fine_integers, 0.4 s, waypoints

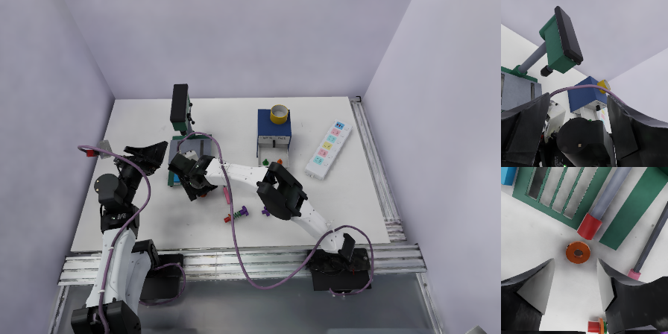R 261 157 29, 36 21 -91, 50 -87 0, 55. L 289 256 277, 96 -25 11, -24 -60 77, 76. Camera -184 -2 954, 51 -2 -86, -3 -100 1
26096,15696,2853,-28660,-7708,-6243,5474,28936,25553,27683,16100,5206,15896,7578

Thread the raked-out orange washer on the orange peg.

26763,15995,1894,-28622,-7644,-6360,5435,28932,25551,27684,16087,5193,15910,7632
